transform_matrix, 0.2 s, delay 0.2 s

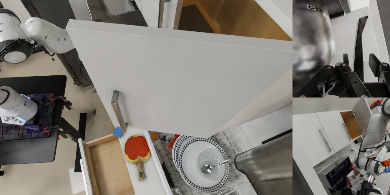R 449 418 128, -13 93 -34, -97 -6 22, 40. Camera 706 -511 1120, 4 45 -89, 100 -8 0
matrix: -0.183 -0.975 -0.128 0.449 -0.355 -0.055 0.933 0.418 -0.917 0.216 -0.336 0.128; gripper: 0.040

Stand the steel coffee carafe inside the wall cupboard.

matrix: -0.184 -0.975 -0.123 0.450 -0.361 -0.050 0.931 0.422 -0.914 0.216 -0.342 0.124; gripper: 0.039
